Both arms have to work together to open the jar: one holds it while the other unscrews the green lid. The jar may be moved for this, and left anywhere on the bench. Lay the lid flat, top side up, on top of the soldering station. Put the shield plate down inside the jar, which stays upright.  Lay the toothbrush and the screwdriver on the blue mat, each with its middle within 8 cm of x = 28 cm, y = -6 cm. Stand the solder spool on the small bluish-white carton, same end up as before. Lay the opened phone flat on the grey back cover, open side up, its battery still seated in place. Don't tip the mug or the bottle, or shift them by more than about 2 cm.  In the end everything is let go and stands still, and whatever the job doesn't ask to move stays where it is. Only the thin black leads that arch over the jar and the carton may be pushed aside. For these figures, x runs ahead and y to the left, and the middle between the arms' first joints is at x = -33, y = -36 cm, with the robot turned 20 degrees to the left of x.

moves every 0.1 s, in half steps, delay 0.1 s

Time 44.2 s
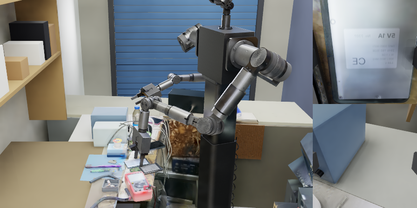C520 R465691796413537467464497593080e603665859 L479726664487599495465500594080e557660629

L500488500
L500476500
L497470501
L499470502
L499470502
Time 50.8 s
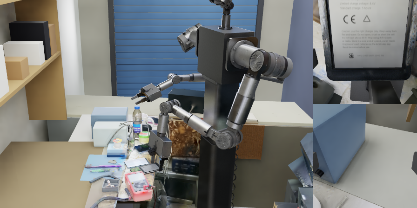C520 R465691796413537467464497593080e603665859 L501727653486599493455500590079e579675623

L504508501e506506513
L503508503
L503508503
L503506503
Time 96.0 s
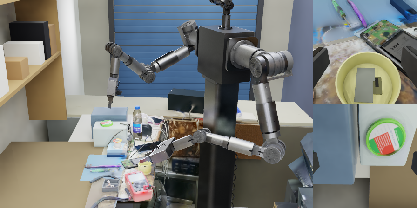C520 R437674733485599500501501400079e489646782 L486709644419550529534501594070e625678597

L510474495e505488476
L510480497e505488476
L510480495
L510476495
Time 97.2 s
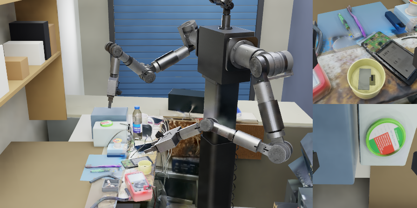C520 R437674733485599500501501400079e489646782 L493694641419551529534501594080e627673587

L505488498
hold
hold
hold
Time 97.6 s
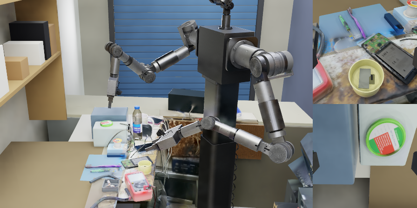C520 R437674733485599500501501400079e489646782 L494692641419551529534501594080e627671585

hold
hold
hold
hold
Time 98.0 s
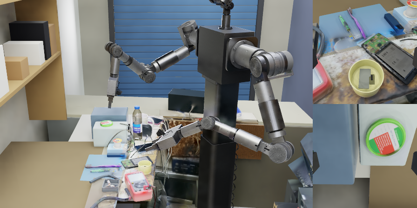C520 R437674733485599500501501400079e489646782 L494692641419550529534501594080e627671585

hold
hold
hold
hold
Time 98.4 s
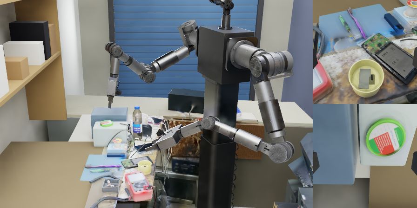C520 R437674733485599500501501400079e489646782 L494692641419550529534501594080e627671585

hold
hold
hold
hold
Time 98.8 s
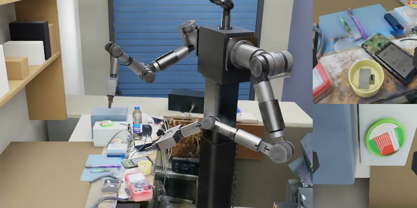C520 R437674733485599500501501400079e489646782 L494692641419550529534501594080e627671585

done
